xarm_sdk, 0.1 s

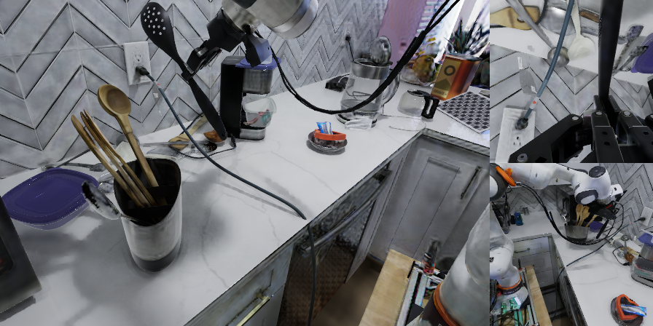R 679 8 280, 61 27 -75, -36 93 4, 9. Camera 152 508 483, 48 -70 -53, -80 -60 6
arm.set_servo_cartesian([679.5, 8.0, 280.1, 177.2, 41.7, -160.5])
arm.set_gripper_position(85)

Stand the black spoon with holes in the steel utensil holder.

arm.set_servo_cartesian([627.5, 26.7, 292.6, 178.9, 42.9, -152.1])
arm.set_gripper_position(0)
